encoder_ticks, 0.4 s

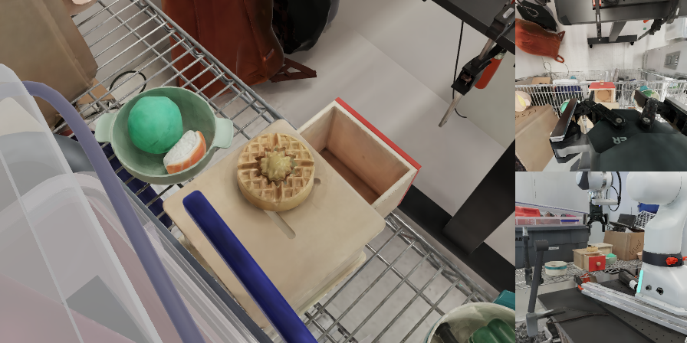R joints -3 13 -4 -122 -1 134 -7, 563 -78 244, -2 -2 -100, 0 100 -2, 88. Camera 877 25 569, -29 -34 -89, -74 67 -1
2011,2197,1999,663,2039,3573,1968,88

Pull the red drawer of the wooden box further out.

1992,2300,2002,770,2059,3576,1936,88
